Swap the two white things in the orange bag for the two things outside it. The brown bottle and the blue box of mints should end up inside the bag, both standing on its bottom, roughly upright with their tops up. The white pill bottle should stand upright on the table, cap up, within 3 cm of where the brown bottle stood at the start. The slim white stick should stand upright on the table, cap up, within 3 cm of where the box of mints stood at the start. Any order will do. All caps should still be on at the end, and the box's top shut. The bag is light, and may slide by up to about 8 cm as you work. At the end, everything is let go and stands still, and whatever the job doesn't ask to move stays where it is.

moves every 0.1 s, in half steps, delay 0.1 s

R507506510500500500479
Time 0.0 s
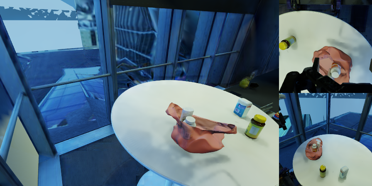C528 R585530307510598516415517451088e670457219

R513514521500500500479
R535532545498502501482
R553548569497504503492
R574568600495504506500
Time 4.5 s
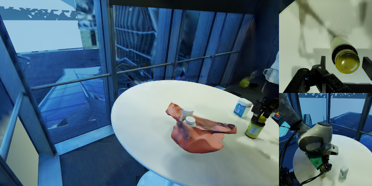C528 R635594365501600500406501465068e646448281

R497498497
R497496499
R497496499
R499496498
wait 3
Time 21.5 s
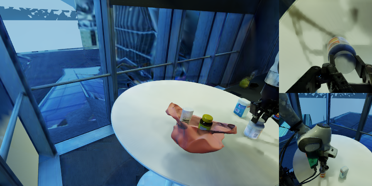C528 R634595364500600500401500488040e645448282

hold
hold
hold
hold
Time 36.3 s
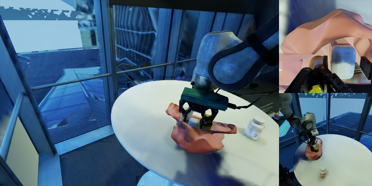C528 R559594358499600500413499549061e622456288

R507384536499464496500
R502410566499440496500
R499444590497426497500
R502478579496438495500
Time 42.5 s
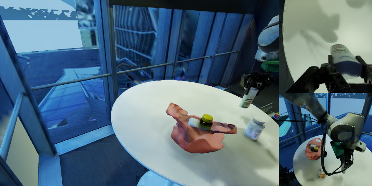C528 R649585401502600500401502513044e645456299

R492570528499494504490
R483550520499496504490
R483528520500496506490
R483512520500496506490
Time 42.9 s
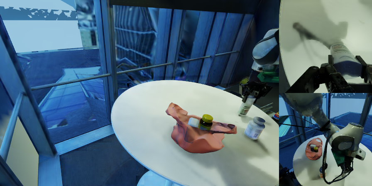C528 R649594402503600499401503513044e644459305

R486506521500496506490
R486502521500496506490
R486504521500496506490
R487504519500496506490
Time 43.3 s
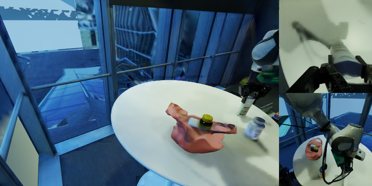C528 R649594402502600500401502513044e644460306

R490504516
R495506512
R498504507
hold
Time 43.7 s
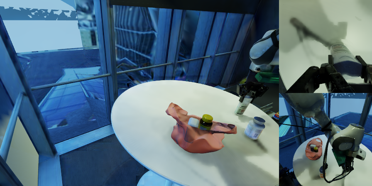C528 R647595405500600500401500511044e644461307

hold
R500498494
R500496494
R500496494
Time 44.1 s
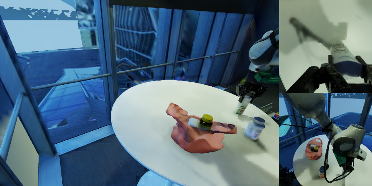C528 R647595405500600500401500511044e644461308

R501496496
R499496496
R499496496
R499496496
R499496498
R499496498
R499496498
R499496496
R499498496
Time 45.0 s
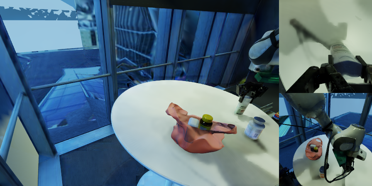C528 R647595405500600499401500511044e644461308

hold
hold
R501502496
R501502497499500498524
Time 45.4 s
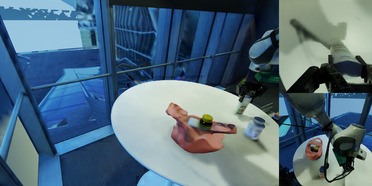C528 R647595405500600499401500511044e644461308

R500502500499500498524
R501490496499500498524
R501478491501500497517
R499446492501500497508
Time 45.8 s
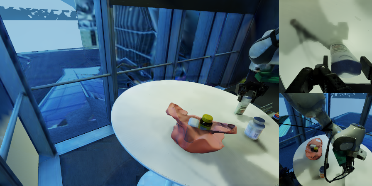C528 R647594404499600499401500511064e644461307

R501418491
R502396493
R505384494
R508406499
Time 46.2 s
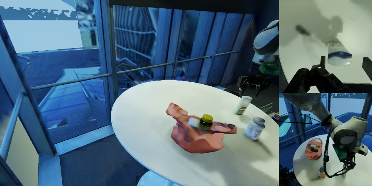C528 R646581404498600500401498510068e645457301

R510430505
R513466507
R513490508498502494500
R514504510498502494500
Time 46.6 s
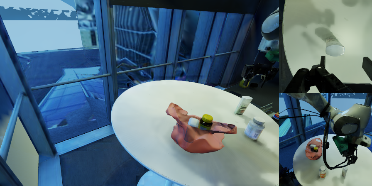C528 R646571403497600500401497510068e647453295

R512506511498502494500
R512506513500502494500
R512506513500502494500
R511506513
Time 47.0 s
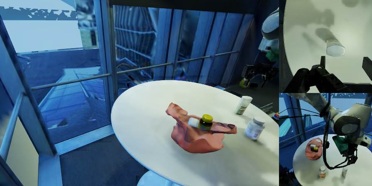C528 R647571403498600500401498510068e646453295

R506506511
R501506510
R498506507
R499504503
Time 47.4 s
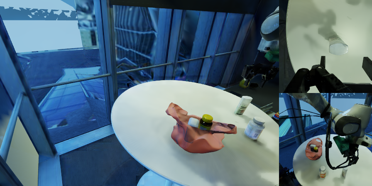C528 R647572404500600500401500511068e646454296

hold
hold
hold
hold
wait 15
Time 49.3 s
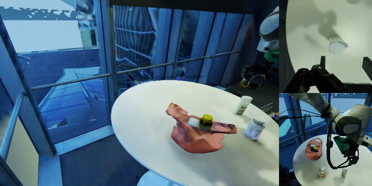C528 R647572404500600500401500511068e646454297

hold
hold
hold
hold
hold
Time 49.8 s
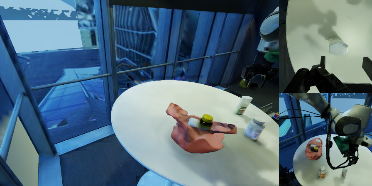C528 R647572404500600500401500511068e646454297

done
